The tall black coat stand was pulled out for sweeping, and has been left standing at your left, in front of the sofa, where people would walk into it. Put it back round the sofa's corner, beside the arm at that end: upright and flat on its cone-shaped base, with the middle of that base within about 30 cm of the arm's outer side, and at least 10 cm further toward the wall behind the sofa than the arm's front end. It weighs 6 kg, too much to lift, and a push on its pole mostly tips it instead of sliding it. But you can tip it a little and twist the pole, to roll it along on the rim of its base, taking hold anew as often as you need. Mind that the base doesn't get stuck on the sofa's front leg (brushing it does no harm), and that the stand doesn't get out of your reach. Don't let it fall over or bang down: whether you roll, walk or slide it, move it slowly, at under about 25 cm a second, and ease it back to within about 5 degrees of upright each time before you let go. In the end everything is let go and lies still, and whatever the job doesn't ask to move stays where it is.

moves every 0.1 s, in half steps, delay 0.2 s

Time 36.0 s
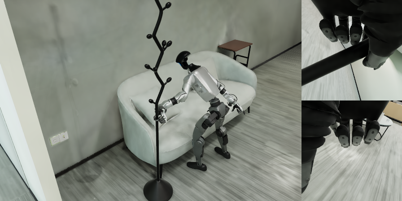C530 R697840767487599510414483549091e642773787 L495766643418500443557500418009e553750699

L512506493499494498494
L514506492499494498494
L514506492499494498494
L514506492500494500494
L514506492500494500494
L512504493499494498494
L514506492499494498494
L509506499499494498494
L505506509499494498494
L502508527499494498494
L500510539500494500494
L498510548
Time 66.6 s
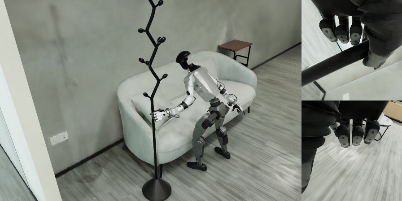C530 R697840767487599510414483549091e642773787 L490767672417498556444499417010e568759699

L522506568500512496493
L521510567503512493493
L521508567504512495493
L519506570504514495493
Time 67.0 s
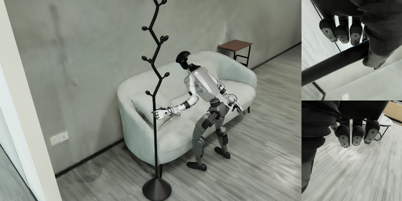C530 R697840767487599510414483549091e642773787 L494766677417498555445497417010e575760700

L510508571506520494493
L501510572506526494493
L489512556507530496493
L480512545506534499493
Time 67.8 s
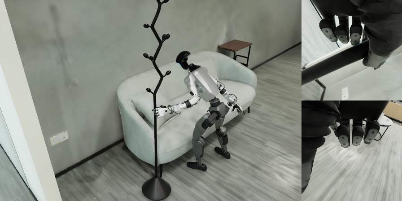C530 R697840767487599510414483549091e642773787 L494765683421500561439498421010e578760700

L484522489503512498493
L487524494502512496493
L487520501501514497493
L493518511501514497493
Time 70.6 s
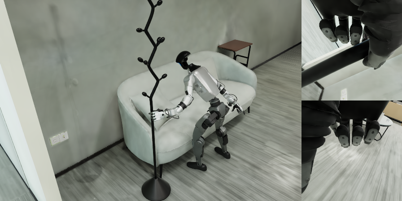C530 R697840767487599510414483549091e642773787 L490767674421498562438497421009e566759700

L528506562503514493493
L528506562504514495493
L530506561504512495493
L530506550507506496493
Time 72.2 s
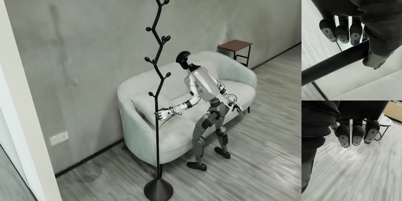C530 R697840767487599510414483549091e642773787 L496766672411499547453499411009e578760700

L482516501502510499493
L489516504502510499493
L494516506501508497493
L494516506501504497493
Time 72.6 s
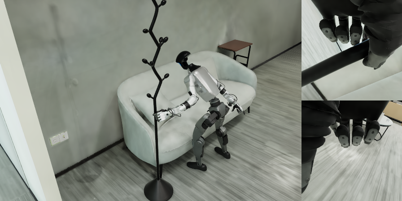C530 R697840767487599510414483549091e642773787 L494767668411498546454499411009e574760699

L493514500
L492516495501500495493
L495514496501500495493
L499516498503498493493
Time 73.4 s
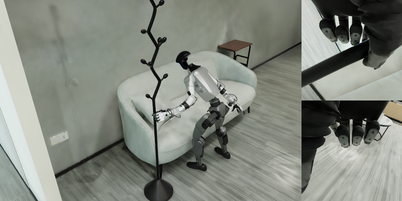C530 R697840767487599510414483549091e642773787 L493767668412498547453498412009e571760699

L502516499
L502516499
L502516499
L502516499
L502516499
L502516499
L502516499
L502516499
L507516500501500495532
L512516500501500495532
L511510503501502495522
L503492510499510498500
L500492512500512500500
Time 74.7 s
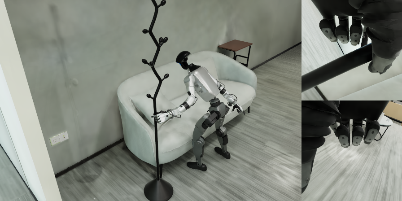C530 R697840767487599510414483549091e642773787 L494769666411499545455501411034e571760699

L499498510500512500500
L499500510497510499500
L497498511497510499500
L497500511499510498463
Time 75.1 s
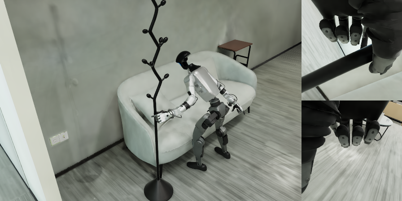C530 R697840767487599510414483549091e642773787 L494768666412499548452501412034e571760699

L499500510499508498463
L500502500500500500490
L502502496500498500494
L502502496500498500494
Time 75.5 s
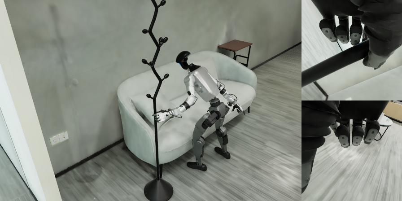C530 R697840767487599510414483549091e642773787 L494768668415499552448500415009e571759699

L502502496500498500494
L502508515500504500494
L502512534500512500494
L507510547501512497494
L513504560501514497494
L513502569501514497494
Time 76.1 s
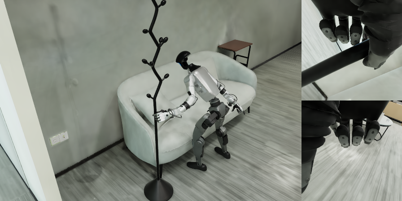C530 R697840767487599510414483549091e642773787 L495767669414498551449499414009e572760699

L510502571502514496494
L510502571504514495494
L509502574505514497494
L501502572505520497494
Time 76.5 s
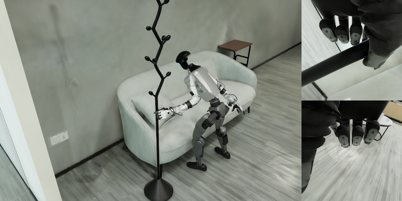C530 R697840767487599510414483549091e642773787 L498766675414499551449497414009e579761700

L493504570506526499494
L484508551508530498494
L476508542508534498494
L474512523508530498494
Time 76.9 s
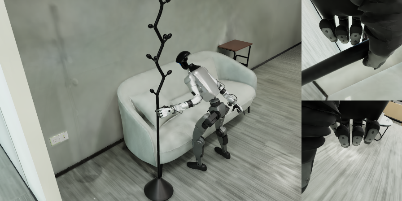C530 R697840767487599510414483549091e642773787 L499766680414500551449497414009e583760701

L475514505506524499494
L480514491506516499494
L484516481504512500494
L487518482503512498494
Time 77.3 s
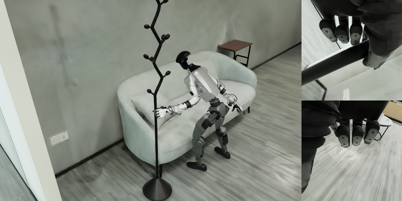C530 R697840767487599510414483549091e642773787 L495766679419500559441498419009e577760700

L488516488502512499494
L491516496502512499494
L496514500502510499494
L498512501501506497494
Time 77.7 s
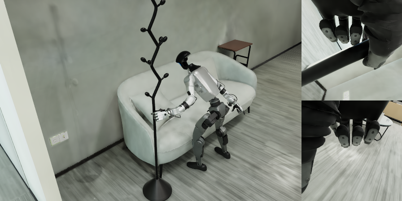C530 R697840767487599510414483549091e642773787 L492767672419499559441500419009e569759699

L501512502
L502512496501502497494
L502512492501498497494
L502512487
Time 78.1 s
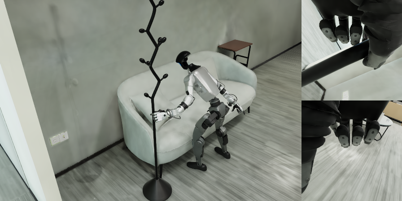C530 R697840767487599510414483549091e642773787 L491767671420498560440499420009e566759699

L501512490501494495494
L504514491501494495494
L502510496
L502512492501496495494
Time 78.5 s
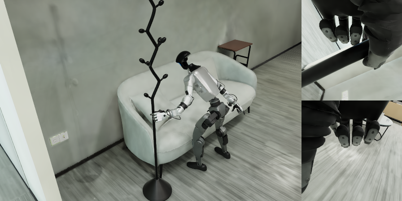C530 R697840767487599510414483549091e642773787 L491767671420498560440498420009e564758699

L502510492
L502512492501496495494
L503512493
L503510493
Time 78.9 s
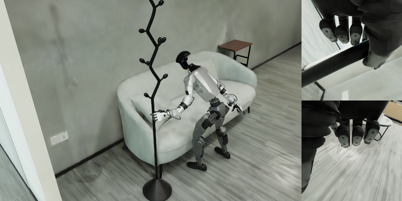C530 R697840767487599510414483549091e642773787 L491767671420498560440498420009e564759699

L503510493
L503510493
L502510492
L502512492
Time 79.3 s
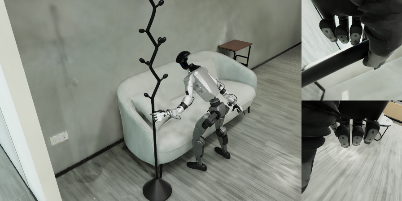C530 R697840767487599510414483549091e642773787 L491767671420498560440498420009e565759699

L502512492
L503512493
L503512493
L503510493
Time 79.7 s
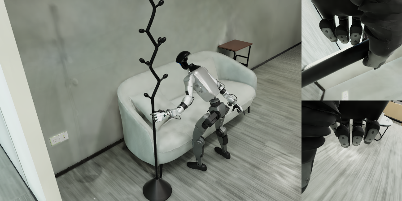C530 R697840767487599510414483549091e642773787 L491767671420498560440498420009e565759699

L507510512502502496494
L513512529502508496494
L523508538502506496494
L530506550502510496494
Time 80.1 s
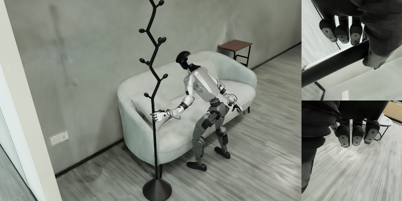C530 R697840767487599510414483549091e642773787 L491767671420498559441498420009e566759699

L529502560502512496494
L529506560503512493494
L527502561504514495494
L529502560504512495494
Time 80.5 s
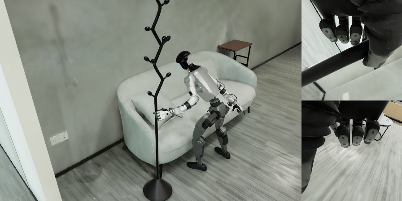C530 R697840767487599510414483549091e642773787 L497766675418499557443497418009e576760700

L527504549507508496494
L527504537507502496494
L524506516507494496494
L523510500507486496494
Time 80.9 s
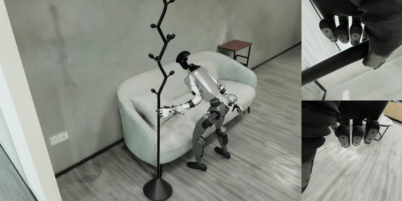C530 R697840767487599510414483549091e642773787 L502765680418499557443497418009e585760701

L522508494506484499494
L524510490505484497494
L514510489505488497494
L503510486505492497494
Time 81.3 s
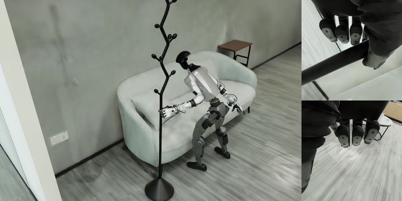C530 R697840767487599510414483549091e642773787 L505765678411499546454498411009e588760703

L489514481
L479516477
L474518476
L474516480502506499494
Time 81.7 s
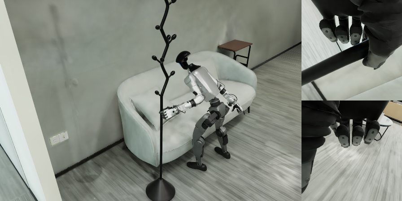C530 R697840767487599510414483549091e642773787 L505766673408500539461499408009e587760703

L481514492502508499494
L485514495502508499494
L483514499502508499494
L481514500502508499494
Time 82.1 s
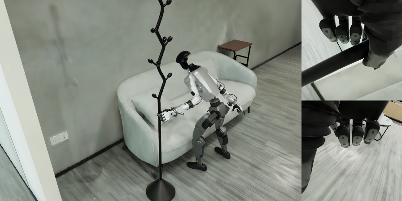C530 R697840767487599510414483549091e642773787 L501767667407499537463500407009e581760701

L484512505502510499494
L492512502502508499494
L491510501502504499494
L492512495
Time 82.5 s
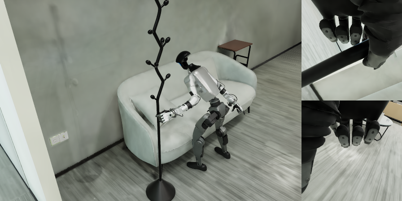C530 R697840767487599510414483549091e642773787 L499768664407499538462499407009e577760700

L493512492502498496494
L495512496
L499512498
L499512498
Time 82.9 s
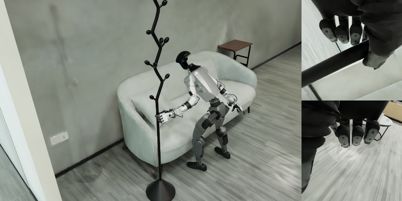C530 R697840767487599510414483549091e642773787 L498767664408498539461498408009e575760700

L499512498
L500512500
L500512500
L500512500
L500512500
L500512500
L500512500
L500512500
L500512500
L500512500
L508512502502500496532
L516512504502500496532
L513504506502506496520
L505488509500514500500
L501492506500518500500
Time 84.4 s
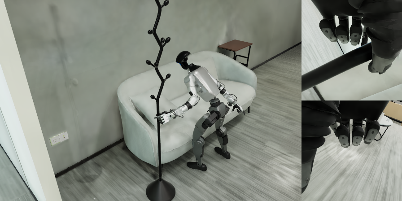C530 R697840767487599510414483549091e642773787 L499769663407499537463501407032e576761700

L503494505498518501500
L503498505498514501500
L501500506500512500500
L500500507500508500464
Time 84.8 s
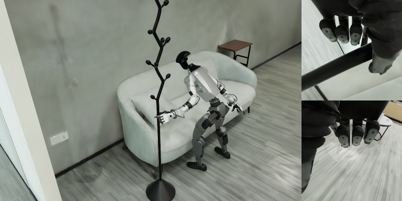C530 R697840767487599510414483549091e642773787 L500768663410499544456501410034e576760699

L499498505500506500464
L501500502500502500491
L502500496500500500492
L502500496500500500492
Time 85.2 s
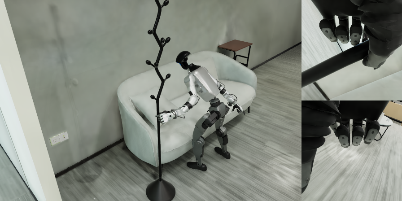C530 R697840767487599510414483549091e642773787 L500768665413499548452500413011e575759699

L502502496500498500492
L500506516500506500492
L500512535500512500492
L502506550500512500492
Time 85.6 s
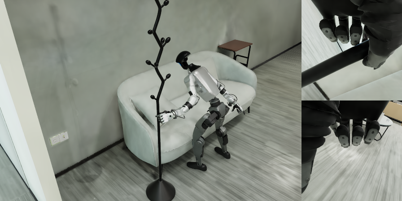C530 R697840767487599510414483549091e642773787 L500768665413499549451500413011e575759699

L506504564501514497492
L504500572501514497492
L503500575502516496492
L505502574505514497492
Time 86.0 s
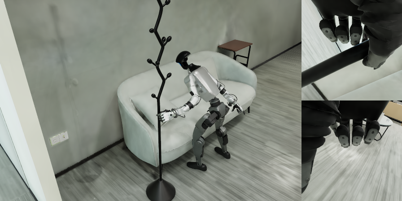C530 R697840767487599510414483549091e642773787 L502767669412499547453498412011e580760700

L504502577505514497492
L492500577506522499492
L487504571506526499492
L478506553506532499492
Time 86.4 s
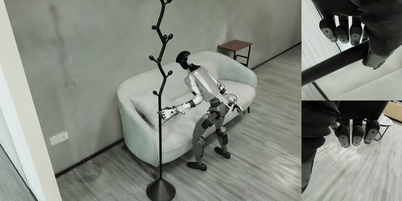C530 R697840767487599510414483549091e642773787 L503766675411500546454497411011e585760702

L474508539506534499492
L474510518506532499492
L479510503506524499492
L484516489506516499492
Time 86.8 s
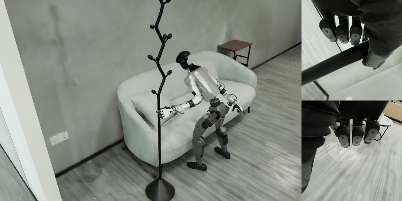C530 R697840767487599510414483549091e642773787 L501766677415501552448498415011e584760701

L489514481504512500492
L492518479504512500492
L492514486503514501492
L496516493502512499492
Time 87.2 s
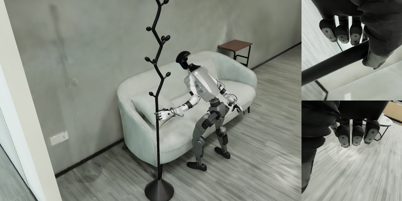C530 R697840767487599510414483549091e642773787 L498767672417499556444500417011e577760699

L501516497501508497492
L502512499501504497492
L502512499501502497492
L504510495499500498492
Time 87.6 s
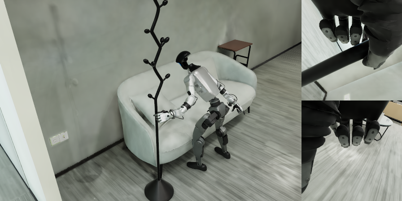C530 R697840767487599510414483549091e642773787 L497768668418498557443500418011e570759699

L505510490499498498492
L508510486501496497492
L506510487
L507510489500496496492
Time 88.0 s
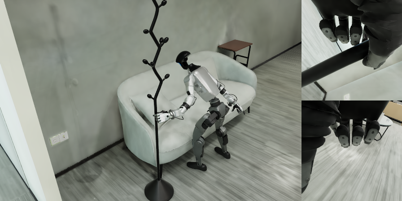C530 R697840767487599510414483549091e642773787 L496768668418498557443499418011e568759699

L507510489500496496492
L507510491
L507510491501496495492
L507510491502496496492
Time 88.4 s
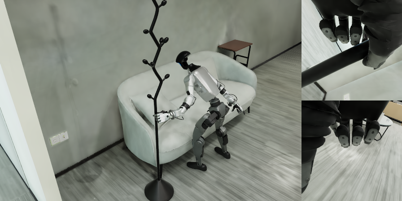C530 R697840767487599510414483549091e642773787 L496768667418498557443499418011e568759699

L507510491502496496492
L507510491501496495492
L507510491501496495492
L507510491501496495492
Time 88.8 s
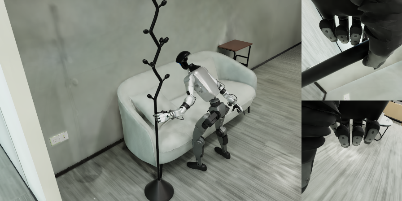C530 R697840767487599510414483549091e642773787 L496768667418498557443499418011e568759699

L505510490501496497492
L507510491
L508510490501496495492
L507510491501496495492
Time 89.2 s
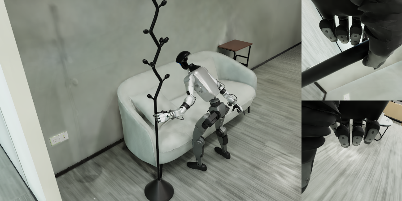C530 R697840767487599510414483549091e642773787 L496768667418498557443499418011e568759699

L507510491501496495492
L508510490502496496492
L507510491501496495492
L508510509501500495492
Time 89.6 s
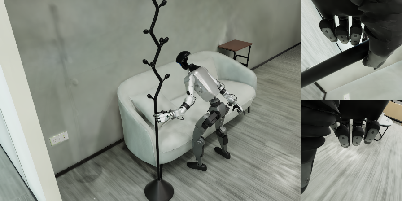C530 R697840767487599510414483549091e642773787 L496768667418498558443498418011e568759699

L508510528501506495492
L518506538502506496492
L526504547502508496492
L525500562501514497492
L523500566502516496492
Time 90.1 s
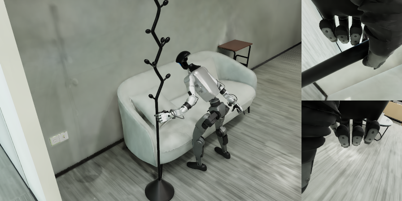C530 R697840767487599510414483549091e642773787 L499767668415498553447498415011e574759699

L526500563502514496492
L526500563505514497492
L525502550505508497492
L524504537505504497492
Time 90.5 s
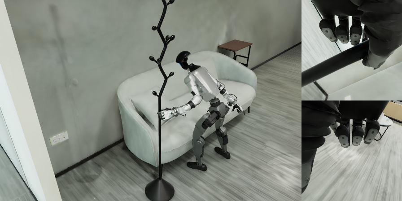C530 R697840767487599510414483549091e642773787 L504766674415499553447497415011e584760701

L524504516505494497492
L527506498505484497492
L534508479506472499492
L539508467504464500492
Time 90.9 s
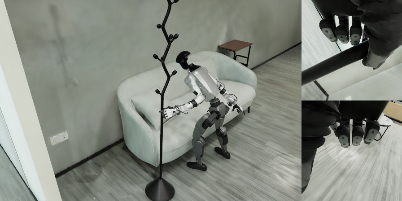C530 R697840767487599510414483549091e642773787 L508765677413499549451498413011e590760703

L543508463503462498492
L546508463503460498492
L547508462502460496492
L548508460502458496492
